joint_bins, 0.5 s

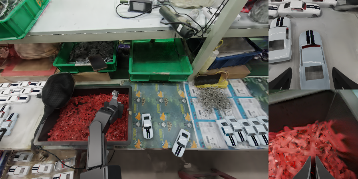R joints -63 -5 25 -18 -26 -30 33, 744 -169 49, 69 -22 -69, -31 -95 -1, 6. L joints 35 -45 -29 61 52 -3 -29, 600 468 45, 82 0 -57, 0 -100 1, 62. Camera 484 -276 634, 52 3 -85, 0 -100 -4

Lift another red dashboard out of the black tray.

135 135 133 94 133 123 154 0 120 116 137 167 140 142 108 100
